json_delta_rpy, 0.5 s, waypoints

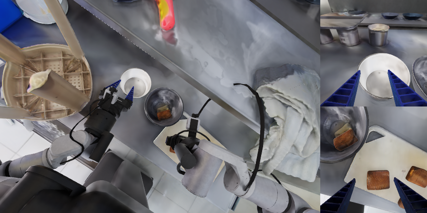R 312 -42 112, 28 4 -96, 37 -93 7, 83. L 363 282 121, 96 14 -26, 14 -99 0, 58. Camera 213 147 760, 24 -5 -97, 56 -81 18

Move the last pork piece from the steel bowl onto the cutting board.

{"right": {"position": {"x": 62.7, "y": 128.4, "z": -1.2}, "rotation": {"roll": -3.2, "pitch": -6.0, "yaw": 19.9}, "grip": 0.81}, "left": {"position": {"x": -0.1, "y": 0.0, "z": 0.1}, "grip": 0.57}}
